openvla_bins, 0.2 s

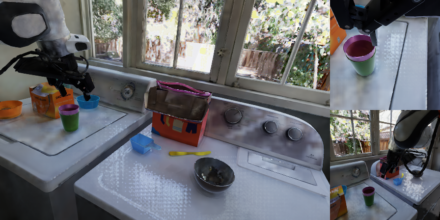R -311 -43 618, -3 73 68, 97 17 -14, 85. Camera 424, 10 -91 -39

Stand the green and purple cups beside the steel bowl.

100 125 144 132 121 124 255
